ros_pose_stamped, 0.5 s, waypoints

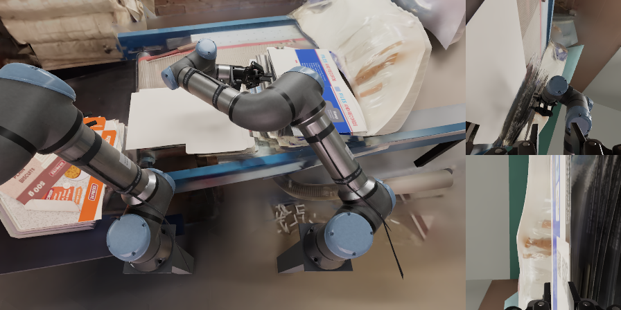R 659 -139 160, 6 -99 -16, -5 15 -99, 20. L 405 514 220, 57 -81 -15, 34 7 94, 35. Camera -130 19 941, 47 -1 -88, -1 -100 0
right_pose: {position: {x: 0.6592, y: -0.1391, z: 0.1595}, orientation: {x: -0.038, y: 0.759, z: -0.649, w: 0.008}}
right_gripper: {position: 0.0199}
left_pose: {position: {x: 0.4053, y: 0.5143, z: 0.2200}, orientation: {x: 0.675, y: 0.342, z: 0.097, w: 0.646}}
left_gripper: {position: 0.0354}

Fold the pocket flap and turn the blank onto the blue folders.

right_pose: {position: {x: 0.6576, y: -0.1165, z: 0.1700}, orientation: {x: -0.038, y: 0.758, z: -0.651, w: 0.008}}
right_gripper: {position: 0.0200}
left_pose: {position: {x: 0.4047, y: 0.5149, z: 0.2205}, orientation: {x: 0.676, y: 0.344, z: 0.098, w: 0.644}}
left_gripper: {position: 0.0349}
